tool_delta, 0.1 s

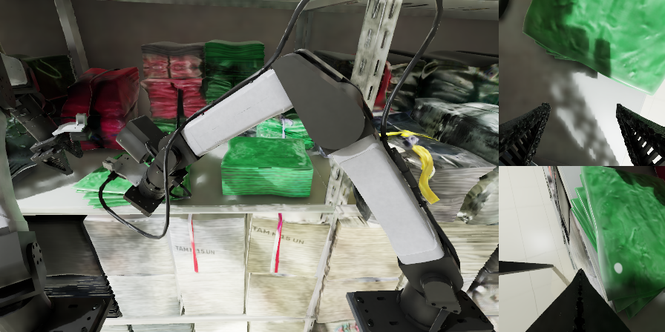R -246 371 470, -56 76 33, 31 -18 93, 0. L -490 349 625, 32 94 12, 24 5 -97, 94. Camera 413, 1 49 87, 100 -2 0

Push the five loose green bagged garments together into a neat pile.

R512496503500504501500 L504509511493502500500
